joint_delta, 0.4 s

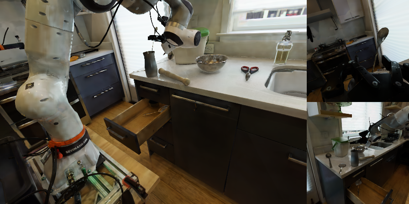R joints -26 26 17 -100 83 94 71, 676 127 231, 18 98 -2, 94 -18 -30, 65. Camera -89 -562 369, 61 61 -50, 65 -75 -13

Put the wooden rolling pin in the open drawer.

R483496474506476466503499
